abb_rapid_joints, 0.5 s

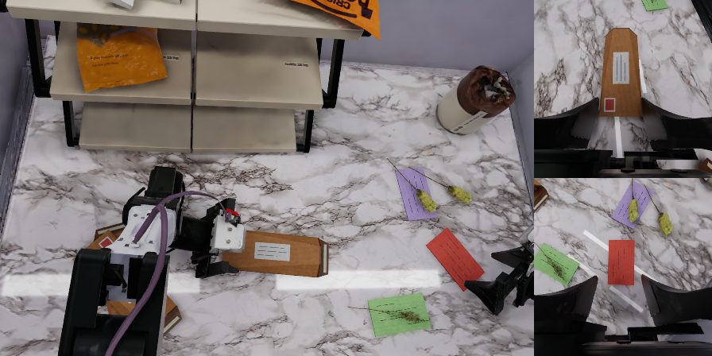R joints -34 78 35 -25 -49 -61, 266 -349 64, 62 49 -61, 61 -79 -2, 87. L joints -5 118 62 -34 67 90, 315 138 18, -9 -91 -40, -99 10 0, 80. Camera 144 210 858, 35 -15 -92, -3 -99 15
T_ROB_R: MoveAbsJ [-33.6,77.6,34.6,-24.9,-48.9,-60.9], vmax, fine, tool0;
T_ROB_R: g_MoveTo 87.1;
T_ROB_L: MoveAbsJ [-5.2,118.0,61.8,-34.0,66.9,90.3], vmax, fine, tool0;
T_ROB_L: g_MoveTo 79.5;

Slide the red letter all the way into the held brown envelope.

T_ROB_R: MoveAbsJ [-35.4,74.2,33.0,-24.5,-50.8,-59.7], vmax, fine, tool0;
T_ROB_R: g_MoveTo 88.1;
T_ROB_L: MoveAbsJ [-5.5,117.9,62.4,-32.9,66.1,89.6], vmax, fine, tool0;
T_ROB_L: g_MoveTo 66.7;
